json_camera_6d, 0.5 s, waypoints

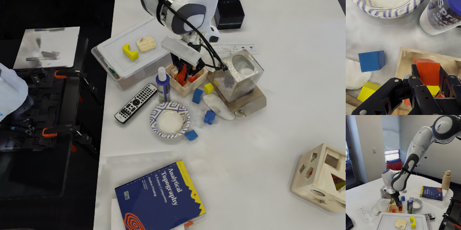R 39 -152 856, -16 61 78, -80 -54 26, 29. Camera 783, -1 -44 -90
{"arm": {"position": [0.039, -0.152, 0.856], "rotation": [-0.576, 0.581, -0.575, -0.802, -0.538, 0.260], "gripper": 0.029}}

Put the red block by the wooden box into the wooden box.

{"arm": {"position": [0.043, -0.140, 0.886], "rotation": [-0.587, 0.577, -0.567, -0.794, -0.546, 0.267], "gripper": 0.004}}
